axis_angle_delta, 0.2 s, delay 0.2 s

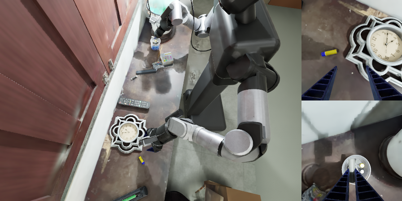R 361 -342 117, 48 -24 -84, -46 -89 -1, 13. L 413 437 77, 62 23 -75, 37 -93 3, 65. Camera 381 541 964, 1 -39 -92, -100 -1 0

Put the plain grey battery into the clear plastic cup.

right position: -0.1 0.0 0.1; rotation: -0.83 0.43 0.36 0.1; gripper: 0.0
left position: 1.0 7.2 -1.6; rotation: -0.09 0.42 0.90 13.7; gripper: 6.6
